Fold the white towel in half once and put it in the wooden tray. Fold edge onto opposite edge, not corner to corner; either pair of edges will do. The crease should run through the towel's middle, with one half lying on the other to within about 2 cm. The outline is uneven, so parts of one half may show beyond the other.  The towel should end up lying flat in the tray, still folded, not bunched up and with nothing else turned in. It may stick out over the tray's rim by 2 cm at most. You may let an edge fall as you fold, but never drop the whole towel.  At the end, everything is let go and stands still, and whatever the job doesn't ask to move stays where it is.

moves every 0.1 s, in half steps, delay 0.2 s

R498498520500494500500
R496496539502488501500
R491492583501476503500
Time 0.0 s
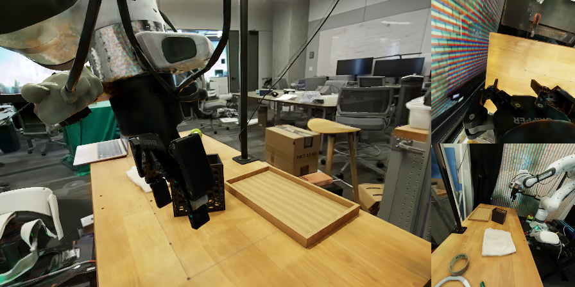C519 R487549309519598490438519576088e363449293

R486488619501466505500
R482486649503460506494
R481484663502456508494
R482486666499452509492
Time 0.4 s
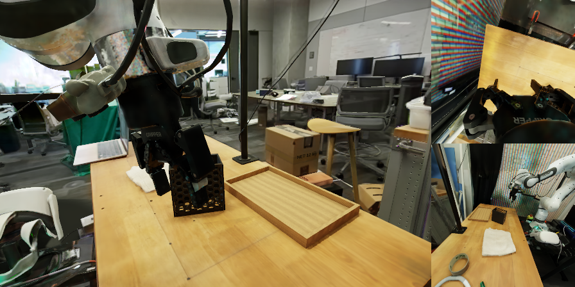C519 R486549321519598493429519568088e364449292

R485488665497450512500
R486492666496450514494
R489494665496450514500
R490496668496450514494
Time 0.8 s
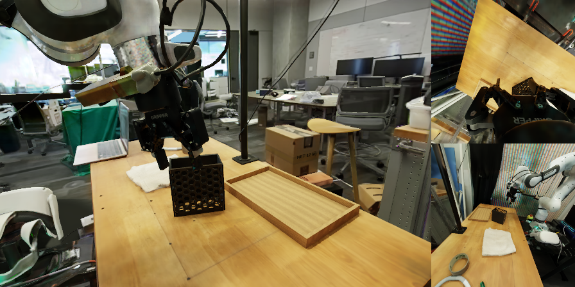C519 R482547349519598498413517546078e371447293

R490498668496450514500
R489498670495452513494
R489498670495452513500
R490498672495452513495
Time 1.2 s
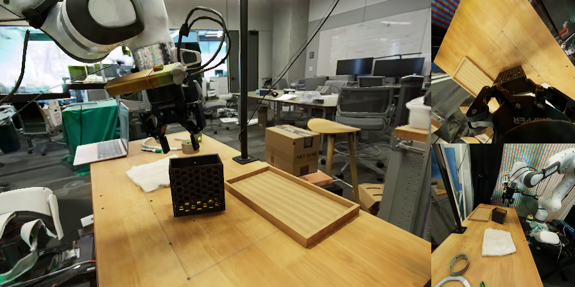C519 R479547374515599501403515522072e381446300

R490498672496450514500
R491498673496450514494
R490500675496450514500
R490510675495448513493
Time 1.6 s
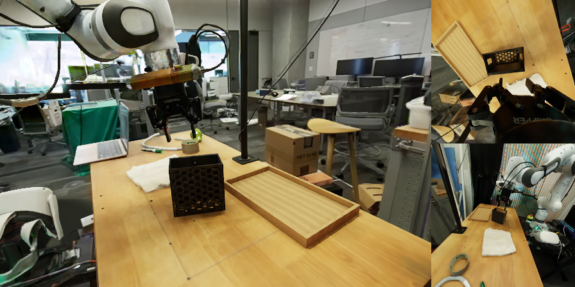C519 R475547399511599503401512496067e391447312

R490520675495446513500
R492544669495446513494
R495562664495448513500
R498588647493450512495
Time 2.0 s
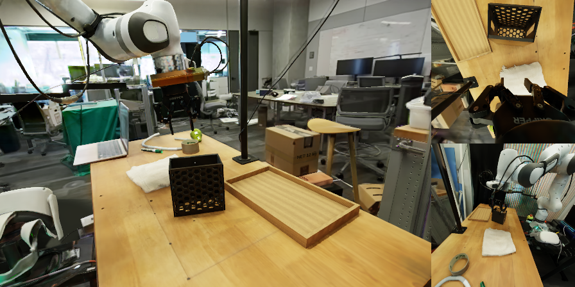C519 R473549420508600503404508473059e401450324

R501604633492452509500
R505602610491456507500
R508592593493460505500
R511566572495470501500
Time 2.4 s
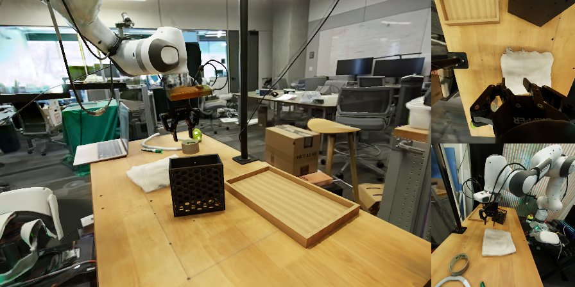C519 R469565442501600502415502448054e412461340

R513542556497476501500
R516516537498486499500
R514498524498490499500
R511490513498494499500
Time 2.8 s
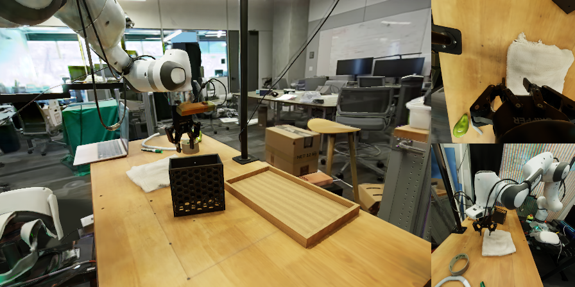C519 R469576451499600501422500437054e417469349

R509488508
R507490504
R505492503
R505494503
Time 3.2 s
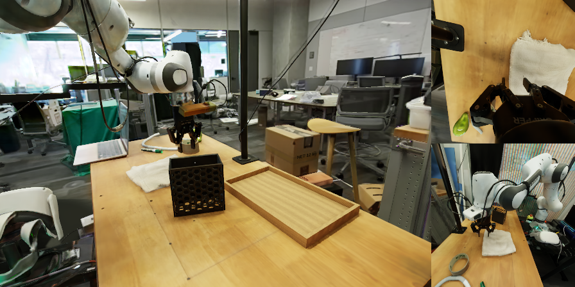C519 R470575452500600501423500436054e418470350

R503496502
hold
hold
hold
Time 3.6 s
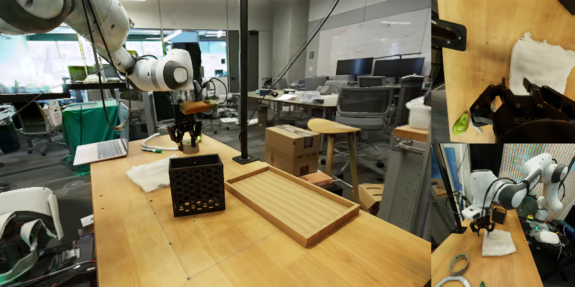C519 R470575452500600500424500435054e418471351

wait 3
R501524503
R500544507500502500500
R499546509
R502550513
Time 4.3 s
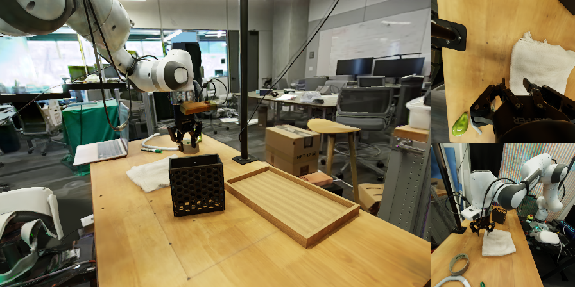C519 R470576452499600499424499435054e419472351

R505546515504504498500
R505540515505504496500
R505528515505504496500
R504522514505504496500
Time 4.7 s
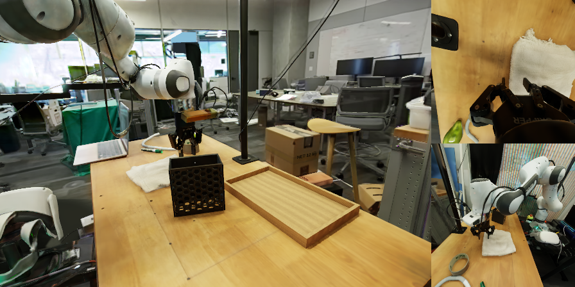C519 R470583452498600497424497435054e420474353

R504518514505504496500
R504520514505504496500
R505522512505506496500
R503524511505506496500
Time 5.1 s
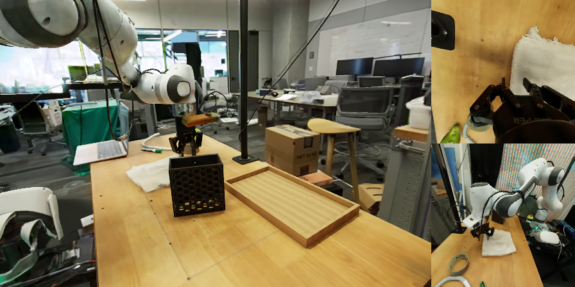C519 R470586452498600497424497435054e421476354

R503524511505506496500
R503518511505504496460
R503510511505504496460
R503506511505504496460
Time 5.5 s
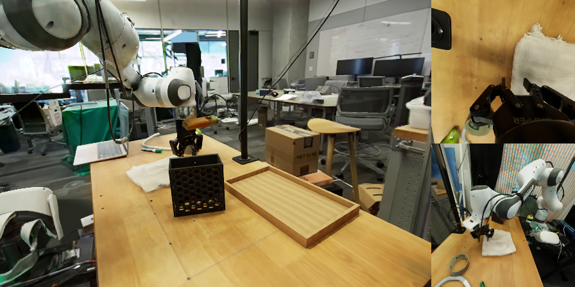C519 R470589452498600497424497435053e422477355

R503504511505504496460
R504506509505504496470
R501508505505504496480
R499512502502504497490
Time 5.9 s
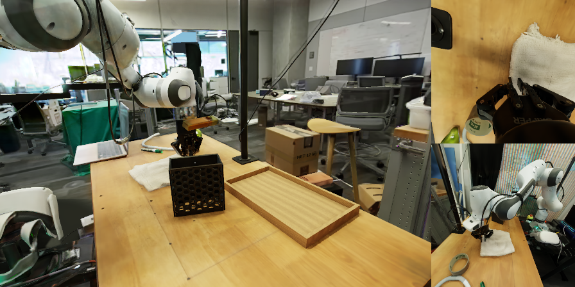C519 R471589453499600499424498435011e422477355

R497508501502504497491
R498506499501502498491
R498504499501502498491
R498504496
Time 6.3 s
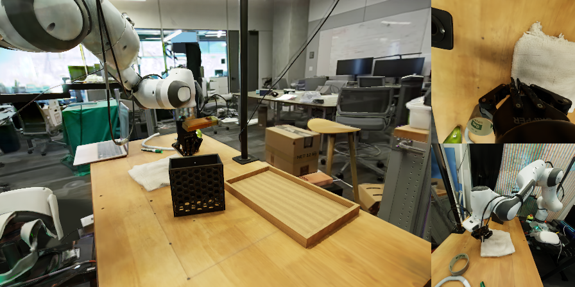C519 R471589454500600500423499436010e422477355

R498504496
R498502496
R499502495
R499502495
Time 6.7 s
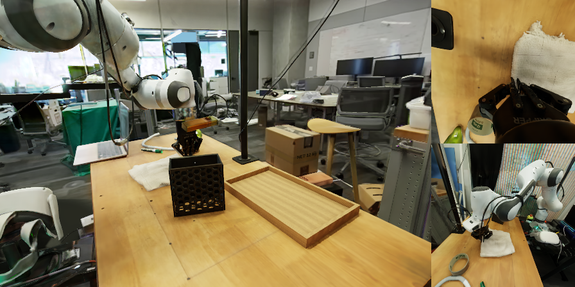C519 R471590454500600500423500437010e421477355

R499502495
R499502495
R499502495
R499502495
R499502495
R499502495
R499502495
R499502495
R499502495
R499502495
R499502495
R499502495
R497488494
R495472493501498498491
R489438487503498495491
R485402482505498491491
R472372469511500485491
R459354455517500480491
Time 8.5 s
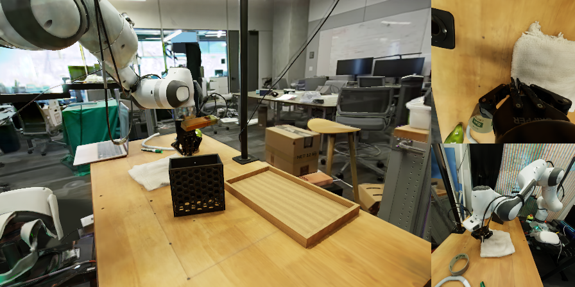C519 R470587455502600502423503436010e419473353

R441360435520500474491
R424374416519500472491
R409400398520500470491
R399420388523500469491
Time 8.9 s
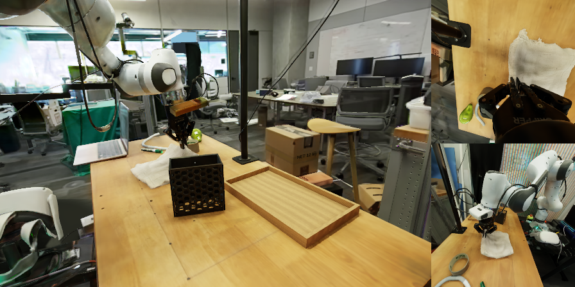C519 R465569452513598512424518437010e410462343

R393450382523500469491
R393470377522502471491
R396496381521502473491
R400512386520502474491
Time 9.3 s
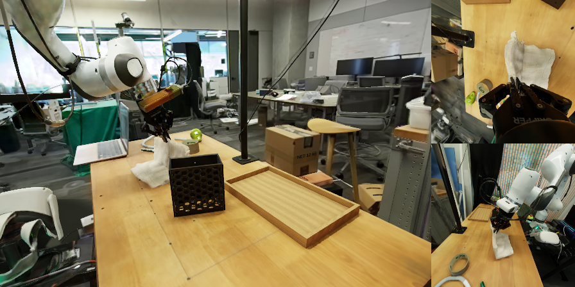C519 R450562441528593524429537440010e397451327

R411532395517502480491
R424546404512502484491
R448550423507504488491
R465550440506504490491
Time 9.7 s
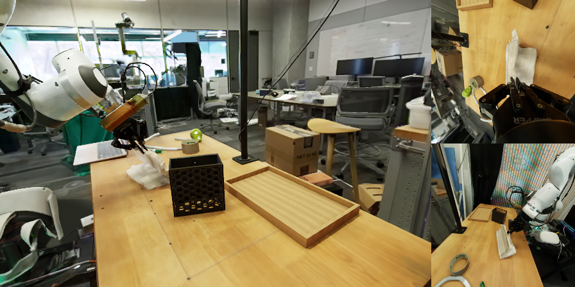C519 R432569426537587532433549443010e388447317

R484540463505504491491
R497532477504504493491
R507522492503504495491
R511520497
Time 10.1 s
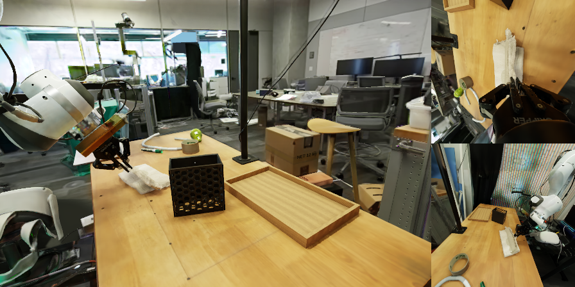C519 R425578418539586534435551444010e386446315

R513516501
R515514502
R516512505
R516510505
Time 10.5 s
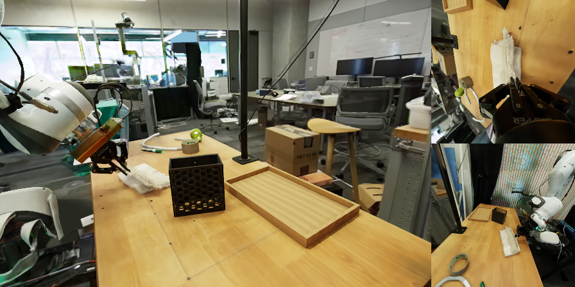C519 R424579417540585535435553446010e386447316

R516510505
R516510505
R516508505
R516508505
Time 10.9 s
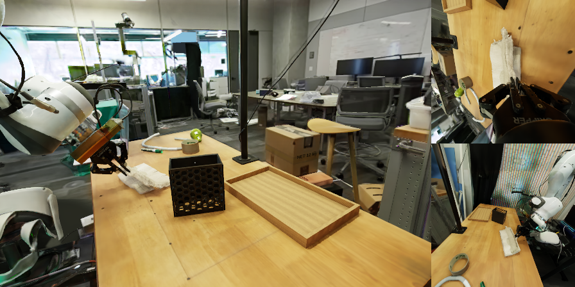C519 R424580417540585535435553446010e386447316

R516506505
R516506505
R517506503
R517506503
R514506504
R514506504
R514504504
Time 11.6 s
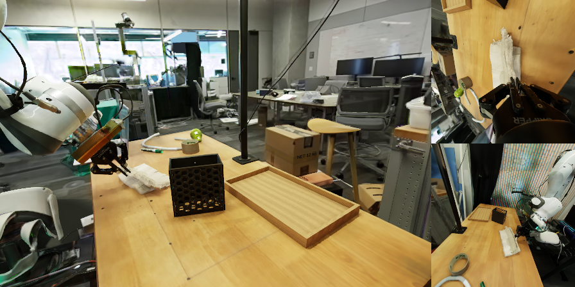C519 R424580417540585535435553446010e387447317

R514504504
R514504504
R514504504
R514504504497502498521
R514504504497502498521
R513504501497502498521
R512496507499502497511
R509484512
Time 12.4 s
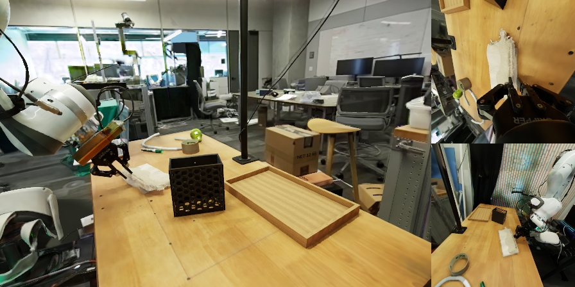C519 R425582416539586534434552446024e388447318

R507480511503498495500
R503482506
R503486499
R502490497
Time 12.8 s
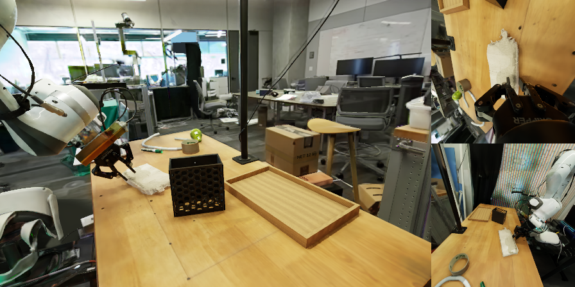C519 R426582418540586533434552446031e389447319

R501492494
R501494494
R500496493
R494488490499510502505
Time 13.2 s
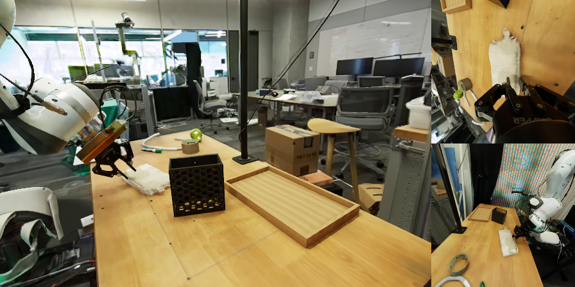C519 R426581418540585534434552446031e389447319

R492478486499518506505
R488464497500542516512
R482454510502560524508
R483462534503576530507
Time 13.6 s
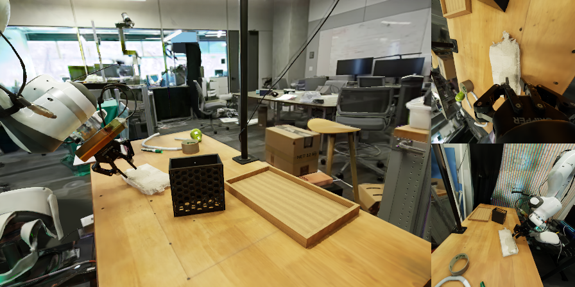C519 R427579417541586530428550452038e386447317

R486474556503586534500
R491490578503590539500
R496506595505596542500
R497520605503598546500
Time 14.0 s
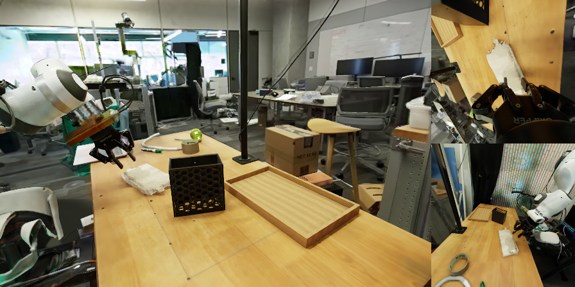C519 R425571421538591516409540488045e385447317

R495528611502598548500
R496530614502598548505
R496528614502598548505
R498526603501588542505
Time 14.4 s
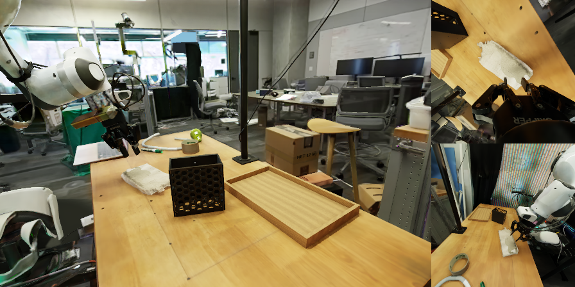C519 R426570433523597505408520534046e392450326

R501524593499580537500
R503524574499562530500
R503524558498548524500
R501524538497532517500
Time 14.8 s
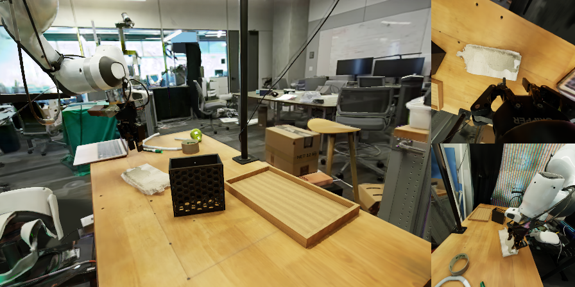C519 R425570445507600501427504568050e400454336

R501522526497520510500
R499520518496512507500
R499518513496510507500
R500518512497508505500
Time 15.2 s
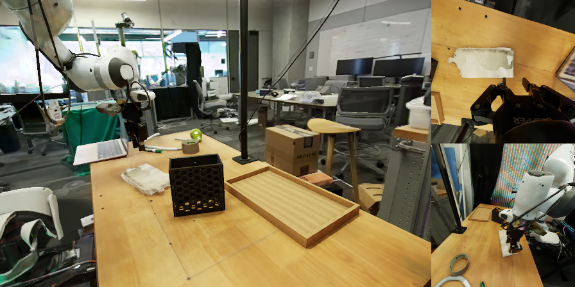C519 R425571448502600501434501575050e403457340

R500518512497508505500
R501518510497506505500
R500514507
R501508505
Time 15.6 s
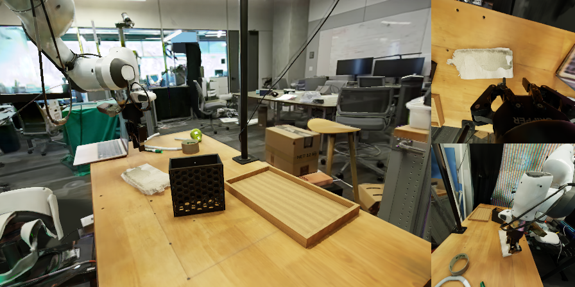C519 R425572449501600500436500577050e404458341

hold
hold
R499494497
R499496497
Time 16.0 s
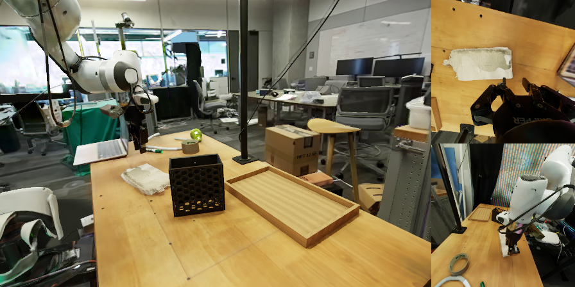C519 R425573450499600499437500577050e405459343

R500496496
R500496496
R500496496
R500496496
R500496496
R500496496
R495524493501496498500
R492546490501492498500
R491554492501490498500
R496560500503490499500
R503560506504492498500
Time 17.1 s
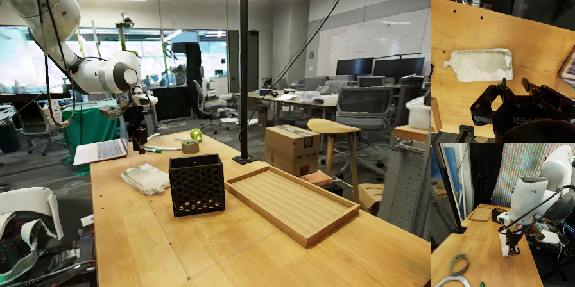C519 R424575449499600498436501577050e405459343

R508558510505492496500
R509546512505492496500
R509542512505494496500
R508538514505494496500
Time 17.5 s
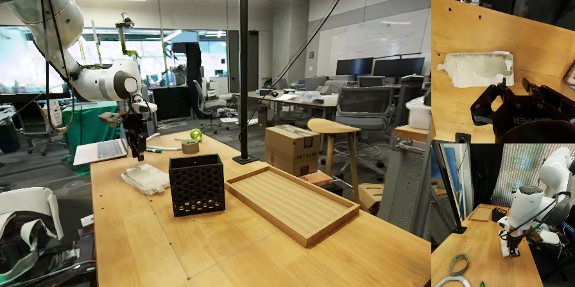C519 R423581448498600497435501576050e406460344

R509536512506494494500
R509538512506494494500
R507538511506494494500
R507538511505494496500
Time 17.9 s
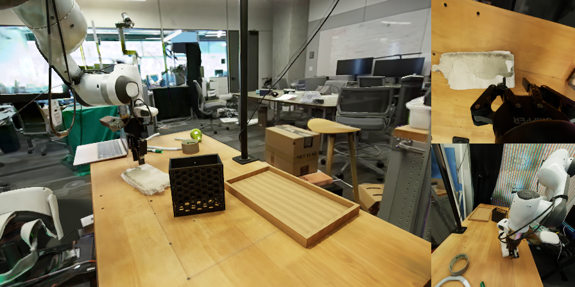C519 R423585448498600497435500576050e407462346

R507534511505494496500
R507528511505496496460
R507522511506496494460
R506518513506496494460
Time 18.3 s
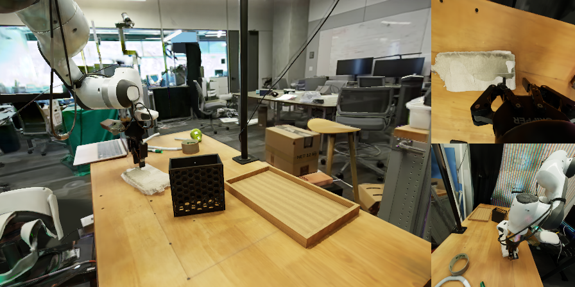C519 R423587448497600497435500576048e407462347

R506518513506494494464
R506518510505496496474
R505518507504496498484
R502514504501498498491
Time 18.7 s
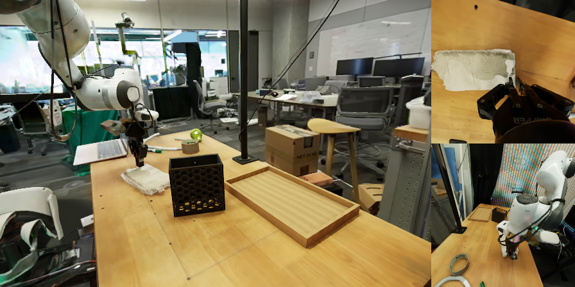C519 R424588449499600499434500575010e407463347

R502510504501500498491
R501510503501500498491
R501510503
R500510500
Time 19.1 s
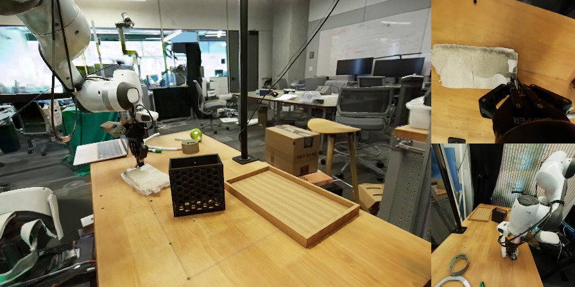C519 R424588449500600499433500574010e407463347

R500508500
R500508500
R500508500
R500508500
R500508500
R500508500
R500508500
R500508500
R500508500
R500508500
R500508500
R500508500
R501508498
R501508498
R499508497
R501490498
R502472497
R505428496
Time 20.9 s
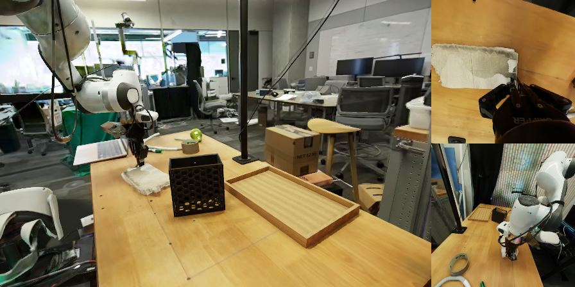C519 R424588450501600500433500574010e407463347

R507382495
R512338491
R511306485
R513294478497498505491
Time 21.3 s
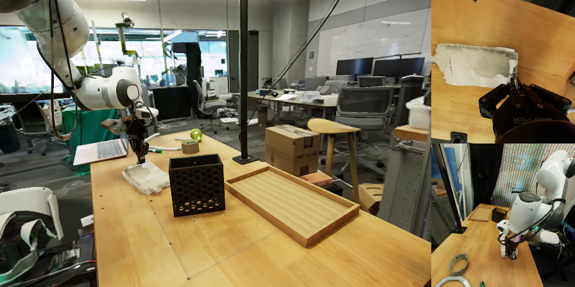C519 R426581451502600501434501575009e406461345

R512294472496498507491
R516302468496498507491
R521310468497498510491
R524318467497498510491
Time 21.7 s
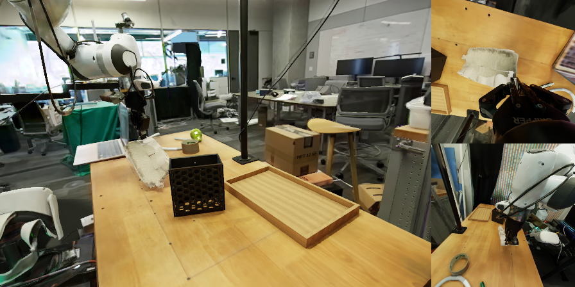C519 R431558450504600501435502576009e402456338

R525322469497496510491
R519340472497496510491
R512356475498496511491
R501386478498496511491
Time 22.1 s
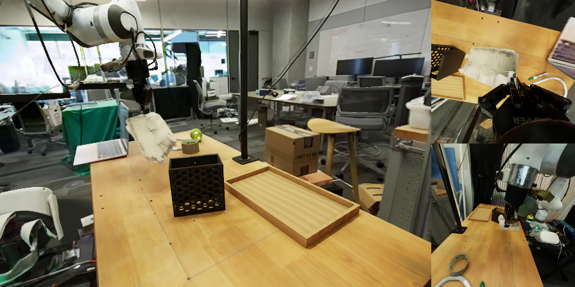C519 R439532447504600501436502577009e400453333

R495410481498494511491
R485436482498494511491
R480454483498494511491
R477464484496494511491
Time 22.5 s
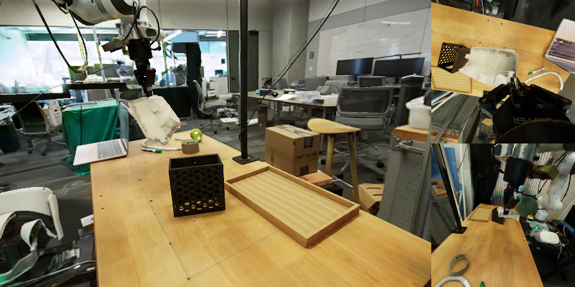C519 R442521446505600501437502577010e400453332

R477468484496494511491
R477468484498494511491
R478468487498494511491
R482472487498494508491
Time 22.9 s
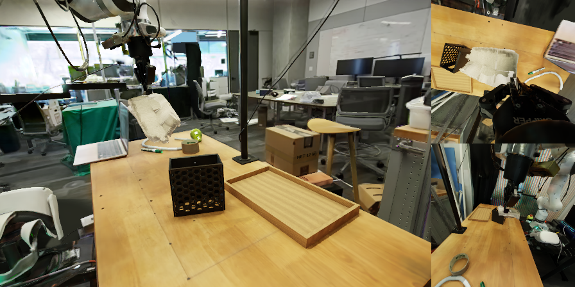C519 R442520446503600500436502577010e400453332

R486480487499496506491
R491488492
R494496494
R496500495
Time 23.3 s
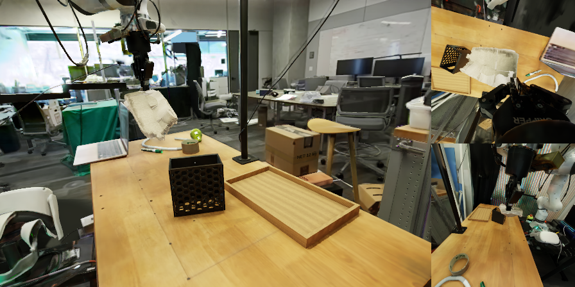C519 R440517445500600500435500576010e400453332

R498502496
hold
R499502497
R500502496
